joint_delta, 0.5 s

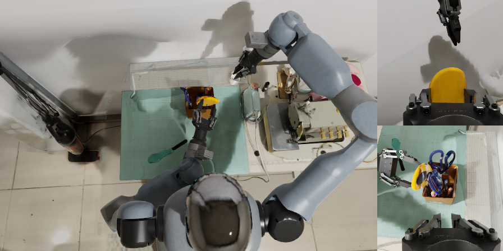R joints -113 -51 85 77 55 -20 -76, 530 -148 299, -2 37 -93, 100 7 0, 18. L joints 55 -65 27 -125 14 34 -34, 457 -42 223, 95 -29 7, -20 -80 -57, 58. Camera 37 49 1267, 29 0 -96, -5 -100 -1

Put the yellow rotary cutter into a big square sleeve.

R500500500500500500500501 L489505512507483504481459
